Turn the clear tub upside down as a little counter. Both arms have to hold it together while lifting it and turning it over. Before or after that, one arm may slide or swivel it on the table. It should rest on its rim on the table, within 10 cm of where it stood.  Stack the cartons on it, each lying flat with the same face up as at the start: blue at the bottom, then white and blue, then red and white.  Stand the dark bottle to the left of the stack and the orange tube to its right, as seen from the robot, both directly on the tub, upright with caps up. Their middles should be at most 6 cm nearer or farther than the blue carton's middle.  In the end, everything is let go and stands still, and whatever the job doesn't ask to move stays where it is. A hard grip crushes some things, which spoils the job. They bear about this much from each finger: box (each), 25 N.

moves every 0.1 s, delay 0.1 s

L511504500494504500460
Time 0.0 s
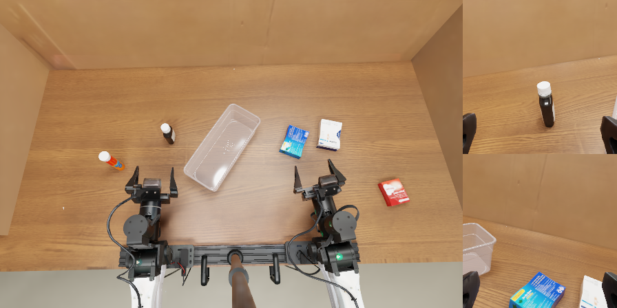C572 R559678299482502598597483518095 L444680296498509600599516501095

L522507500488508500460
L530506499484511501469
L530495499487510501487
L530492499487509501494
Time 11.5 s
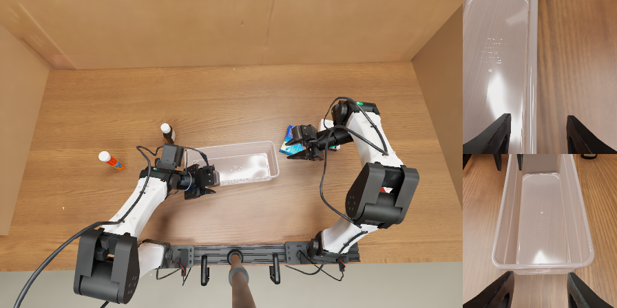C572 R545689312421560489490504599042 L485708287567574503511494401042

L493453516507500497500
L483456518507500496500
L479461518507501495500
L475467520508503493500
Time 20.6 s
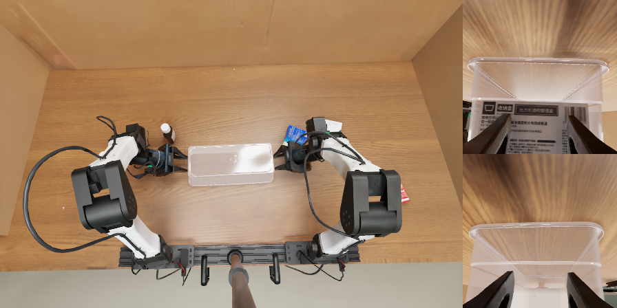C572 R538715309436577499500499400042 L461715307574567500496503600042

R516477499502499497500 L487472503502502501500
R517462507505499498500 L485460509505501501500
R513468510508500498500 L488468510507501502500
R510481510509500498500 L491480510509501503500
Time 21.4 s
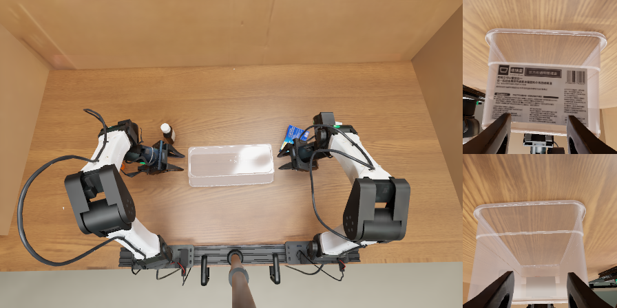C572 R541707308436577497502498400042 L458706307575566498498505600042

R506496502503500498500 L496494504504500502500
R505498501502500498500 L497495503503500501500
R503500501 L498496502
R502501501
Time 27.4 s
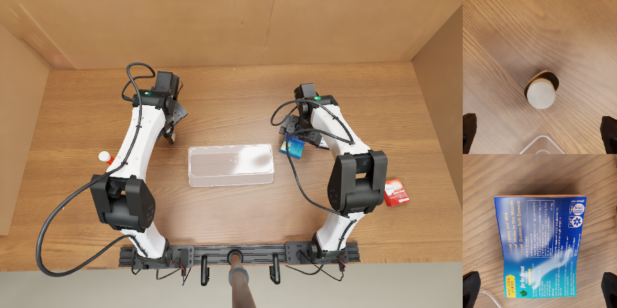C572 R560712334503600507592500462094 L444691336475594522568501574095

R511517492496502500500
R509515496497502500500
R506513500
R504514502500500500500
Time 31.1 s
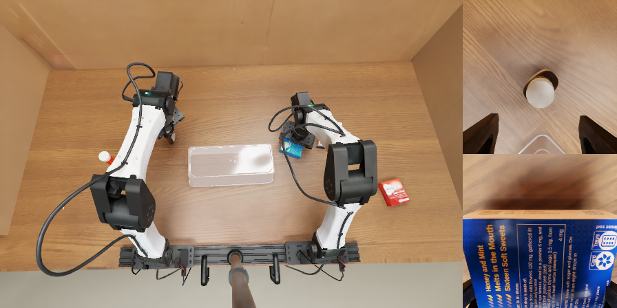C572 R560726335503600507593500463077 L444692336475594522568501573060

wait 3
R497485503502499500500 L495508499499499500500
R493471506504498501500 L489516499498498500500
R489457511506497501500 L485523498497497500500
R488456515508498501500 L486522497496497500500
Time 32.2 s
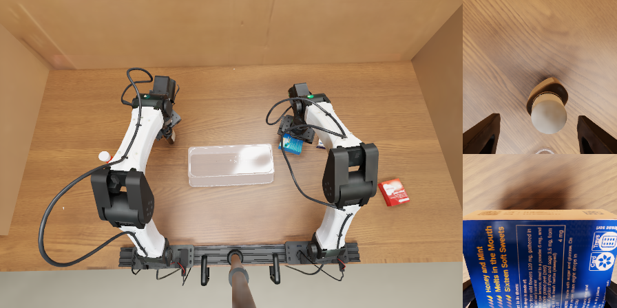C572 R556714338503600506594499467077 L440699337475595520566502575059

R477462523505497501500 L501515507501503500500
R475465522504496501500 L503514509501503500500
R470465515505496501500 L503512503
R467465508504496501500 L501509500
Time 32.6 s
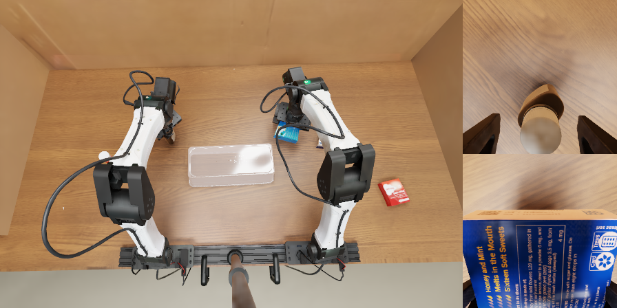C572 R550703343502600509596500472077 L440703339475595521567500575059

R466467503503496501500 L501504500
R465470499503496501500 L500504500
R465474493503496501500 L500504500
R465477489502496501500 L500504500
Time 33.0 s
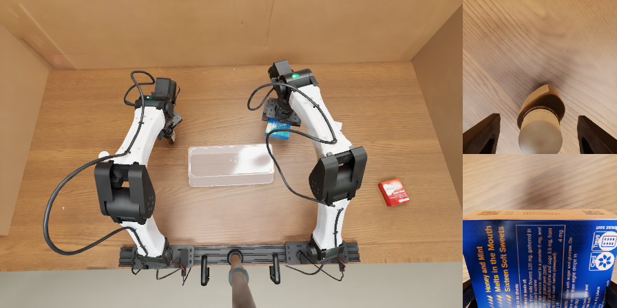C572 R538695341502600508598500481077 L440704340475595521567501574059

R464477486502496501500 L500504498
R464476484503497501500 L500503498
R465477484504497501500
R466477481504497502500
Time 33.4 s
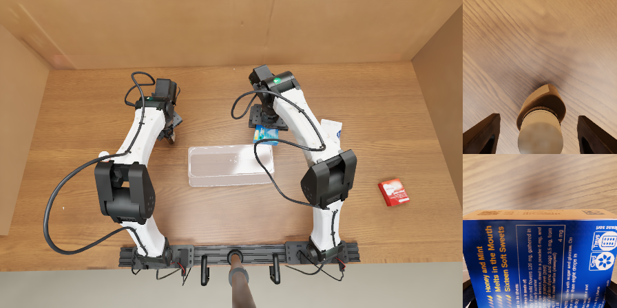C572 R528693334503600505599498488077 L440705339476595521568501574059

R466475480505497502500
R468474478505497502500
R468475475505497502500
R468476474505497503500
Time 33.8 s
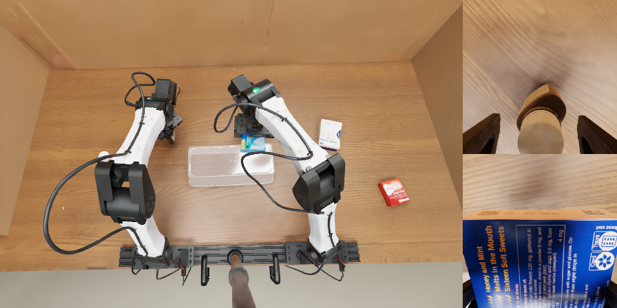C572 R516692327503600504600497496077 L440705339476595521568501574059

R469478472505497503500
R481482480504499502500
R482488480503499502500
R480493477503498502500
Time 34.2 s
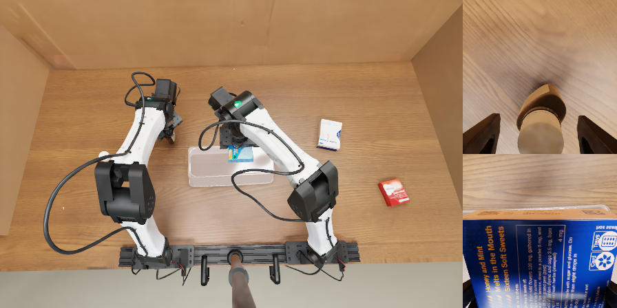C572 R506691317503600504600497503077 L440705339476595521568501574059

R478496476504498503500
R480492481504498503500
R490495489504501503500
R496499497504502504500
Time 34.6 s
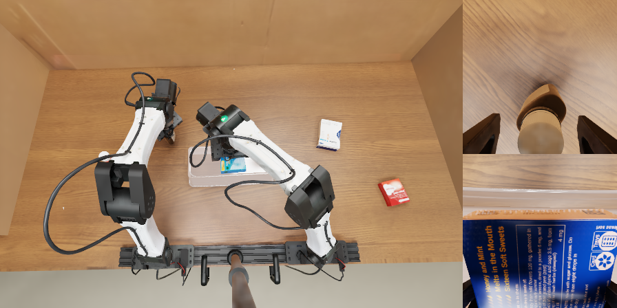C572 R500695311503600504600496509077 L440705339476595521568501574059

R500502499504503503500
R500500499503503502500
R499496500504503503500
R499491501504502503500
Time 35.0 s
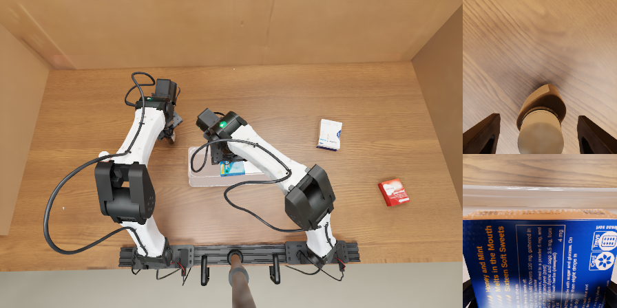C572 R500701310503600504600497508077 L440705339476595521568501574059

R500492500504502503500
R499495500503502502500
R500498500503502502500
R500500500502502501500
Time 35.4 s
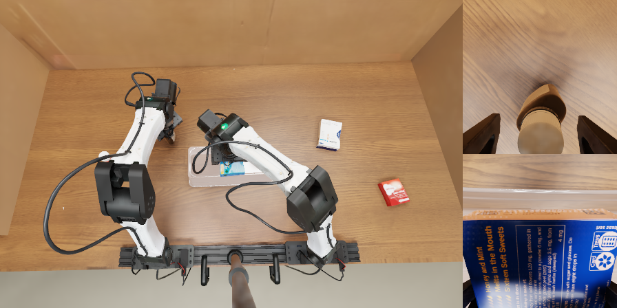C572 R499701310501600506600498508077 L440705339476595521568501574059

R500502500
R500502500
hold
hold
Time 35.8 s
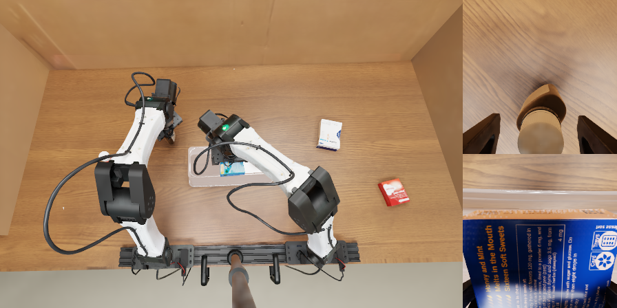C572 R499701310500600507600499508077 L440705339476595521568501574059

hold
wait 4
R500502500501502500519 L500500500501500500495
R500502500501502500519 L500500500501500500495
R500500500501502500510 L500499500500500500492
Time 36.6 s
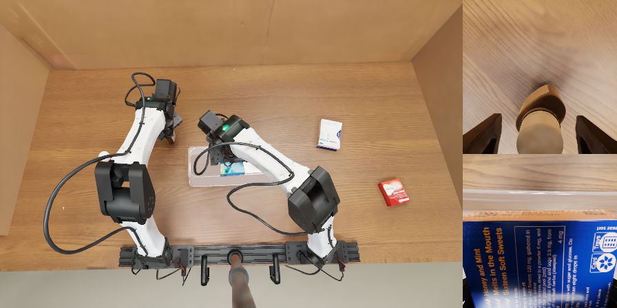C572 R500702310501600507600499508089 L440705339476595521568501574055

R499498500 L500497501501500500492
R499498500 L500497501501500500492
L500497501501500500492
L500497501501500500492
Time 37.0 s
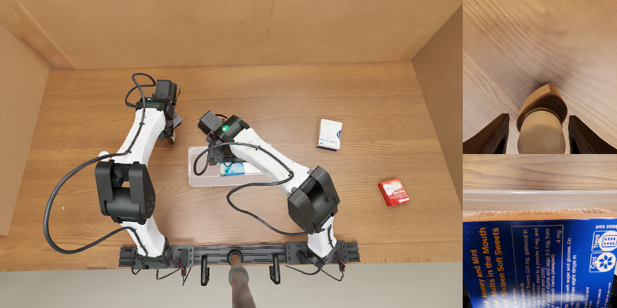C572 R500702310501600507600499506094 L440705339476595521568501574043

L500497501501500500492
L500497501501500500492
L500497501501500500492
L500497501501500500492
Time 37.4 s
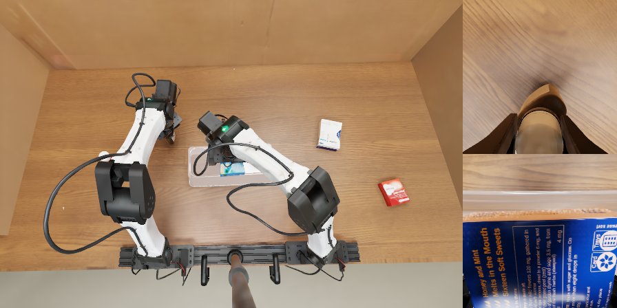C572 R499702310501600507600499506094 L440705339476595521568501574031

L500497501501500500492
L500497501500500500495
L500497501500500500495
R502482506501501501500 L505474504503501500506
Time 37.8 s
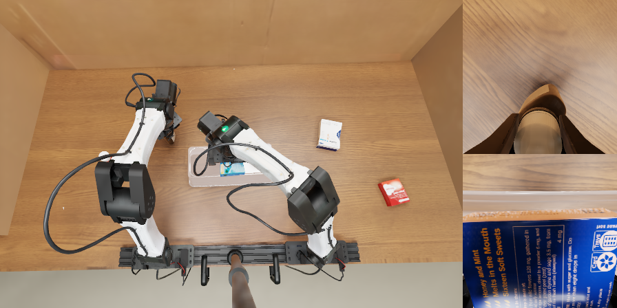C572 R499702310501600508600499506094 L440705339476595521568501574030

R504465511502503502500 L510452507506503500500
R507445513504503503500 L516432503507505500500
R508434515507503505500 L521423495508507500500
R523453514509504503500 L521433488506508500500
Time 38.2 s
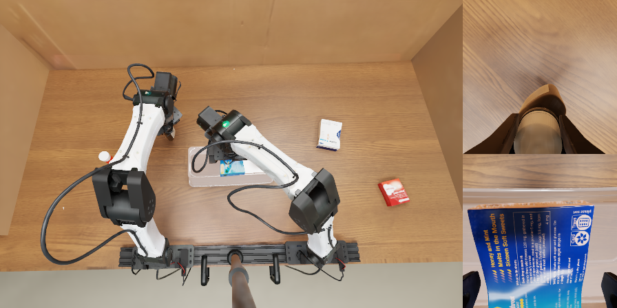C572 R501693310503600507600497505094 L443693338476594522570501572030

R534471514512504502500 L520448486505508500500
R544487511511504499500 L518461485502508500500
R537496508507503497500 L513474489501507500500
R537501508507502496500 L516475487501507500500
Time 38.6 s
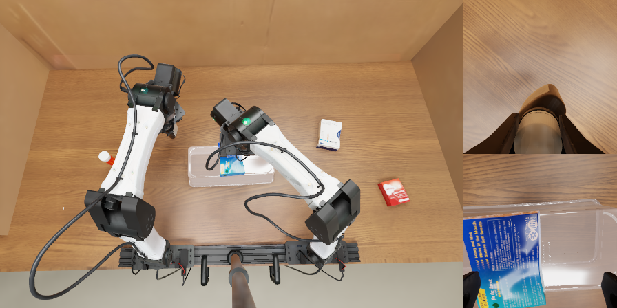C572 R510685313501598517600499500094 L449677333478594527575499566030

R539504509509502497500 L519473482501508500500
R547504509511502498500 L524469477501510500500
R535499508508501498500 L517475486503507500500
R534500507507501498500 L519481484502507500500
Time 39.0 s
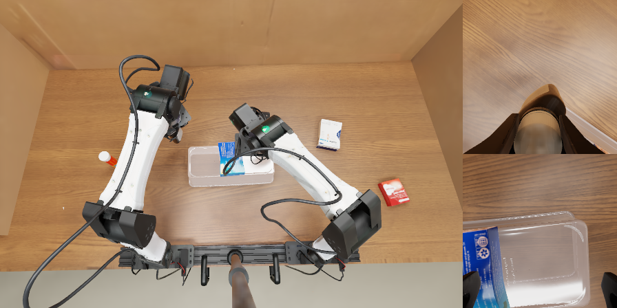C572 R522688315504596527600497496094 L455670326480594527580500560030

R535505508509501498500 L523489478500508501500
R545509507509502497500 L529490472498510501500
R534503505506501497500 L519494479499507501500
R533503506507500497500 L517503478498505501500
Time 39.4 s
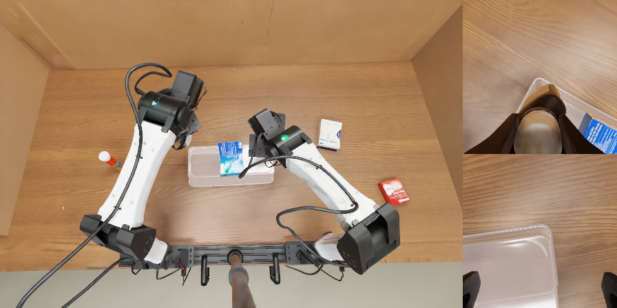C572 R533691317505593536600497492094 L464664319484594530586499550030

R535506508509500498500 L521512476498506501500
R544510506509501498500 L527515472498508501500
R533505504506500497500 L519509481499505501500
R531506503505499497500 L508516490
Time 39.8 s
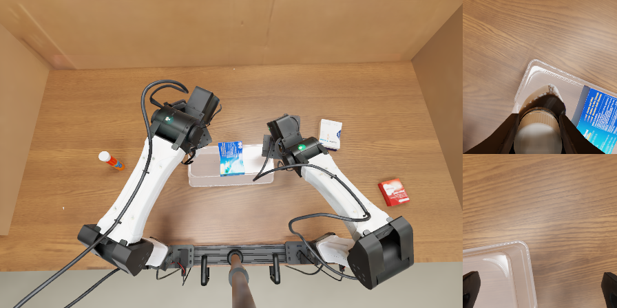C572 R544694319507589545599498489094 L472667311486594530591500542030

R533508506508500498500 L502527496
R542512506509501498500 L500536495
R530508502505500498500 L500526495498499502500
R529508502504499498500 L499517496
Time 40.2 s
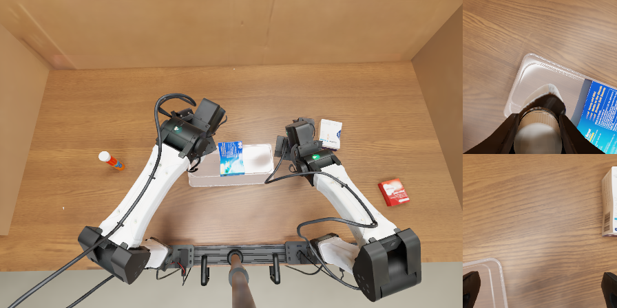C572 R555698321509584554599498486094 L474675310487595530591500541030

R531509505506499499500 L498513499
R539512505508500499500 L498516499
R527510502504498499500 L498513498
R526511501504497499500 L498508498
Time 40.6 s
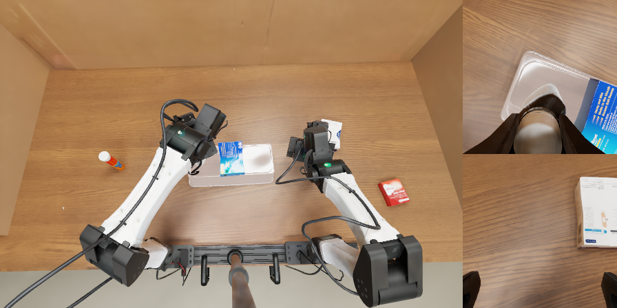C572 R566701323513578561598498482094 L474679309487595530591500541030

R529510504507498500500 L498504499
R535512503507499500500 L498503500
R525511501504498500500 L498503499
R519510501503496500500 L498502499
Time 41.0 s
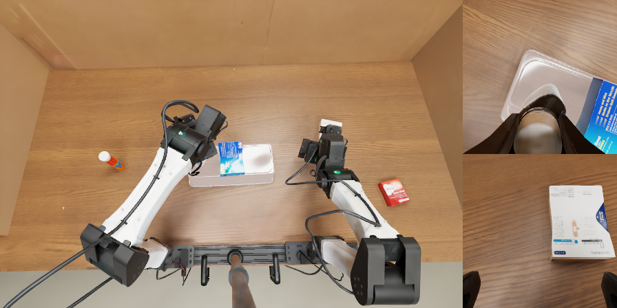C572 R577705324516571568597499478094 L474680309487595529591500541030

R516510502503496500500
R516511501502497500500
R513513501500497500500
R510512501500497501500
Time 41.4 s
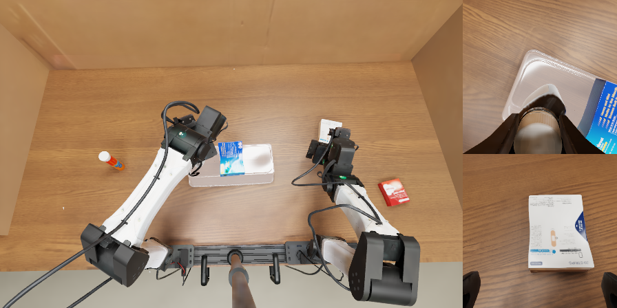C572 R584706325518566573597499477094 L473680309486595529591501542030

R508510501500497501500
R507510500500497501500
R507509501500497501500
R507510501499497502500
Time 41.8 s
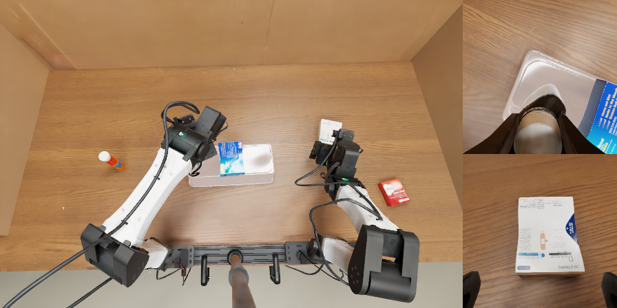C572 R587707325519564575597499476094 L473680309486595529591501542030

R507509501499497502500
R504508501499497501500
R501507501499497501500
R499506501498497501500
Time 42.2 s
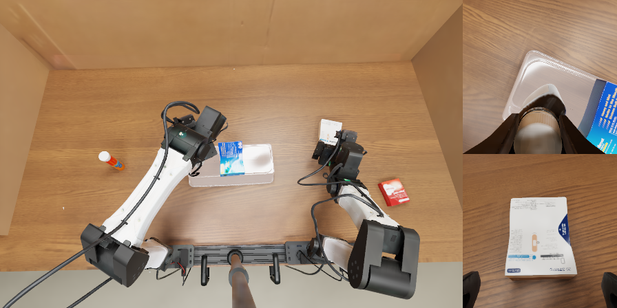C572 R590708325519563575597499476094 L473680309486595529591501542030

R499506500498497502500
R500506501498497502500
R500506501498498502500
R499504501
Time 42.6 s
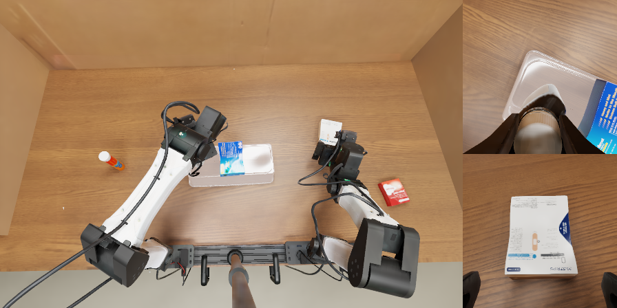C572 R590709325518564575597500477094 L473680309486595529591501542030

hold
R500499502
R501498502
R501498502
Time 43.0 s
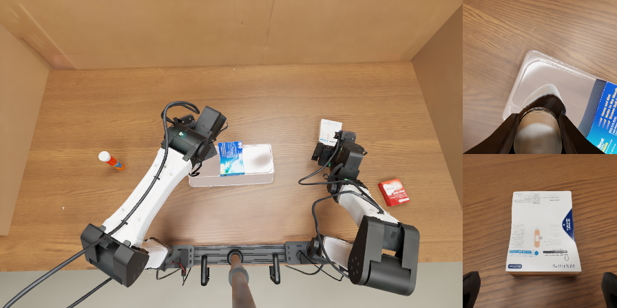C572 R589710325516565575598501479094 L473680309486595529591501542030

R501497502
R501496503
R501496503
R501496503
R501496503
R501497502
R501498501
